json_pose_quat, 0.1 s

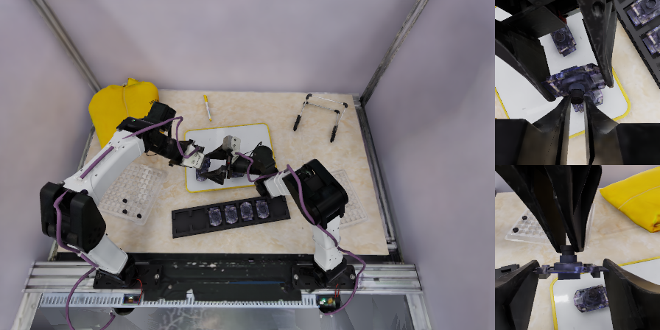R 324 74 149, 8 99 8, 100 -8 -1, 64. L 323 93 169, -4 -73 -68, -90 33 -29, 13. Camera -82 -48 931, 46 -2 -89, 0 -100 2
{"right": {"position": [0.324, 0.074, 0.149], "rotation": [0.500, -0.501, -0.457, -0.539], "gripper": 0.064}, "left": {"position": [0.323, 0.093, 0.169], "rotation": [0.227, 0.480, -0.782, 0.326], "gripper": 0.013}}

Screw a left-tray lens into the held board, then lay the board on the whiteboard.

{"right": {"position": [0.328, 0.072, 0.150], "rotation": [0.496, -0.504, -0.452, -0.543], "gripper": 0.023}, "left": {"position": [0.319, 0.085, 0.170], "rotation": [0.158, 0.287, -0.869, 0.371], "gripper": 0.000}}
